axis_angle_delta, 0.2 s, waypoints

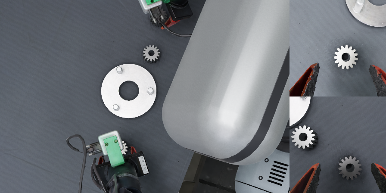R 288 -222 72, 34 31 -89, 68 -73 1, 60. L 252 127 72, 30 -36 -89, -77 -64 0, 60. Camera 189 119 960, 6 -16 -99, -93 -36 0

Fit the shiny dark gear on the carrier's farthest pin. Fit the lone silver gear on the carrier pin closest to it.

right position: 0.2 0.2 -0.2; rotation: 0.58 -0.58 0.58 0.8; gripper: 6.0
left position: 0.0 -0.3 -0.3; rotation: -0.60 0.36 -0.71 0.5; gripper: 6.0
